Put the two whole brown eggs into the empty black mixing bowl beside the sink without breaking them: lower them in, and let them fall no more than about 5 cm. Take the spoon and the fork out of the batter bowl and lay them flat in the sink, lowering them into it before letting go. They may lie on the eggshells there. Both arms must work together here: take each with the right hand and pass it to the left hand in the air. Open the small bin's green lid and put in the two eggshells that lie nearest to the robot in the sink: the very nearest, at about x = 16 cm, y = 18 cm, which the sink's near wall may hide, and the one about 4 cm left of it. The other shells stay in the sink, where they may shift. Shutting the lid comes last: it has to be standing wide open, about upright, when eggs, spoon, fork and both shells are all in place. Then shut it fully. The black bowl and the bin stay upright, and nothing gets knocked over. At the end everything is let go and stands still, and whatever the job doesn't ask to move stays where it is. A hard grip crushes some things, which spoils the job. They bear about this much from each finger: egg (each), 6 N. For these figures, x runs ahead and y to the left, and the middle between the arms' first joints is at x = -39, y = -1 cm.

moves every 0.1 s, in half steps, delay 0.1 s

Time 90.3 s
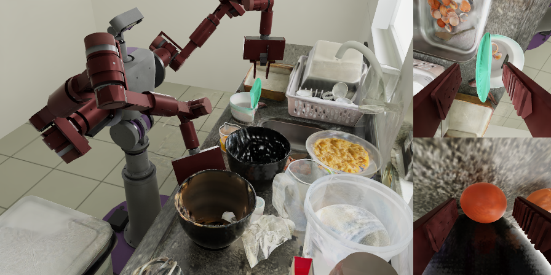C535 R505698442528585454595483525059e448579413 L561647575499600500400499505044e524579657

R501504497
R502504499
R502504499
R501504497
R501504497
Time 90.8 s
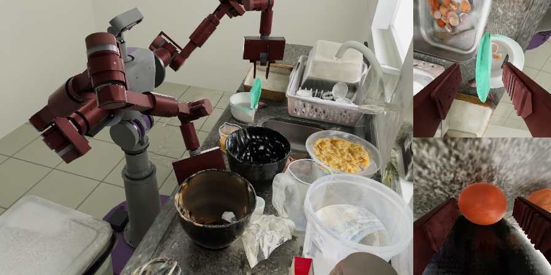C535 R505698442528585454595482525059e449579413 L561647575499600500400499505044e524579657

R503504497
R501504497
R501504497
R501504497
R501504497e498494507
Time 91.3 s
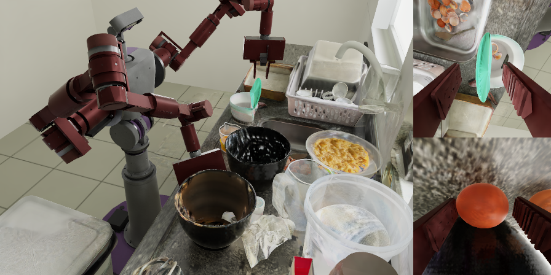C535 R506699441528585454595482525059e449580413 L561647575499600500400499505044e524579657

Re498492507
hold
hold
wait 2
R500500500502502499500
hold
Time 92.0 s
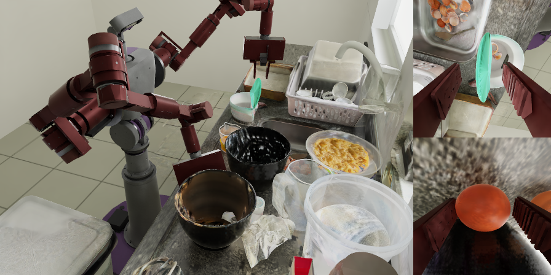C535 R506700441528585455595482525059e449579414 L561647575499600500400499505044e524579657

R500500500500502500490
R500500500500502500490
hold
hold
hold
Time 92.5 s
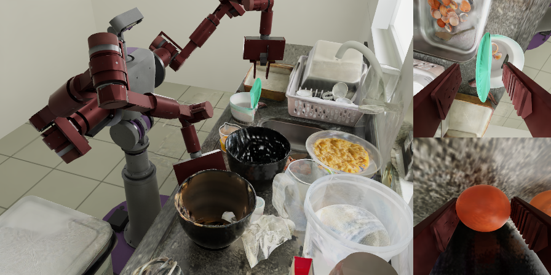C535 R506700441527585455595482524052e449579414 L561647575499600500400499505044e524579657

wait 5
R495492508
R487482518
R483474523
R482470526498498501500
R487458528507494497500
R492448529518492496500
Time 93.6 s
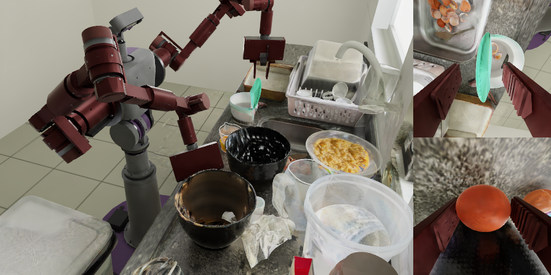C535 R502694447528585456595482524052e445576414 L561647575499600500400499505044e524579657

R498438529526488495500
R502432527532486494500
R502430527536486493500
R502430527534486494500e413516428
R502432529532488494500e427520442
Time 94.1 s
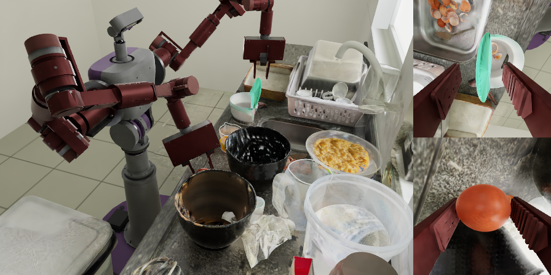C535 R501678455535592483591471531052e427576398 L561647575499600500400499505044e524579657

R506434528532490494500
R516440526527494498500
R522442526524498502500
R531448527518502504500
R540454526514506508500
